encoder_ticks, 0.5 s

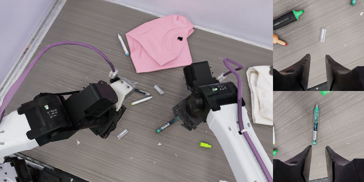R joints 30 113 95 -65 6 62, 334 -96 92, 17 -1 -99, -54 -84 -8, 27. L joints -39 79 63 -45 -2 -18, 239 101 133, 40 -28 -87, -38 -92 13, 28. Camera 148 -16 740, 32 12 -94, 34 -94 -1
2384,3334,3133,1314,2115,2758,27,1600,2951,2766,1542,2021,1839,28

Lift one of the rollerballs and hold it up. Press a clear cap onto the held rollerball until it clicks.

2425,3407,3159,1306,2163,2850,27,1541,3057,2772,1567,1993,1875,28
